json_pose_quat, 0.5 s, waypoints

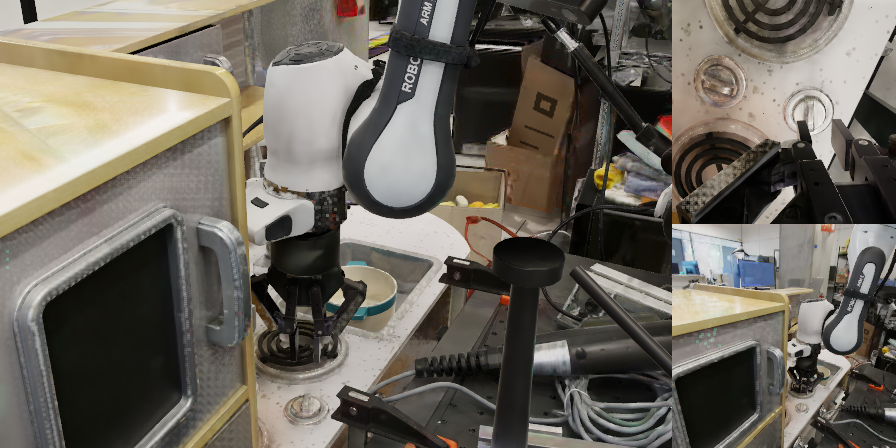R 500 -40 83, 2 -2 -100, -91 -41 -1, 23. Camera 90 635 626, 43 -79 -44, -88 -48 0
{"arm": {"position": [0.500, -0.040, 0.083], "rotation": [0.002, 0.839, -0.544, 0.011], "gripper": 0.023}}

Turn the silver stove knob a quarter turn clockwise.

{"arm": {"position": [0.495, -0.031, 0.072], "rotation": [0.001, 0.837, -0.548, -0.003], "gripper": 0.022}}
